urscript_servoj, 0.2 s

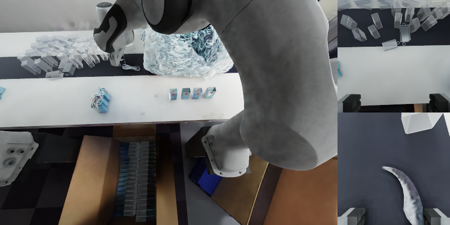R joints 33 68 18 -65 -12 137 10, 546 80 21, 0 16 -99, 99 -12 -2, 64. L joints -1 -39 0 -158 -1 119 46, 327 467 326, 0 -1 -100, -2 -100 1, 78. Camera -76 -224 523, 41 -1 -91, -4 -100 0
servoj([0.5683, 1.1782, 0.3065, -1.1321, -0.2169, 2.3857, 0.1706]) # right
rq_move(45) # right
servoj([-0.0158, -0.6821, 0.0010, -2.7654, -0.0119, 2.0818, 0.8028]) # left
rq_move(0) # left

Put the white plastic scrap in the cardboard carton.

servoj([0.5900, 1.2254, 0.2930, -1.0585, -0.2275, 2.3811, 0.1740]) # right
rq_move(62) # right
